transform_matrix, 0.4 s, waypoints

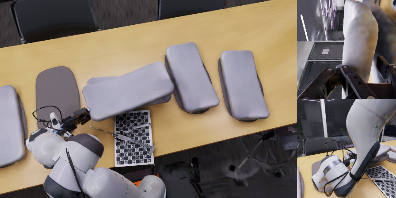R 472 216 160, 49 -87 0, 2 1 -100, 49. Camera -5 -5 1299, 42 -5 -91, -7 -100 2
matrix: -0.873 0.017 0.488 0.472 -0.488 0.008 -0.873 0.216 -0.019 -1.000 0.002 0.160; gripper: 0.049

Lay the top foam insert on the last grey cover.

matrix: -0.869 -0.002 0.495 0.469 -0.495 -0.006 -0.869 0.213 0.004 -1.000 0.004 0.191; gripper: 0.009
